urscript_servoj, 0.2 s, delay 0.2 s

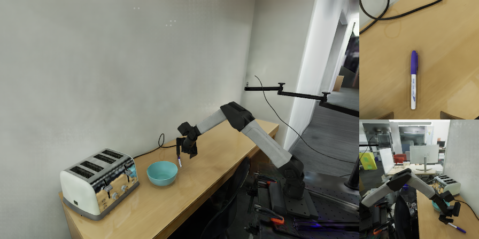R joints -22 146 105 -13 16 37, 525 -234 74, 41 -47 -79, -86 -48 -16, 74. Camera 224 675 673, 32 -88 -34, -94 -34 0
servoj([-0.3802, 2.5502, 1.8290, -0.2350, 0.2869, 0.6423])
rq_move(0)

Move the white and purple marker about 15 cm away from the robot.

servoj([-0.3789, 2.5315, 1.8277, -0.2261, 0.2897, 0.6419])
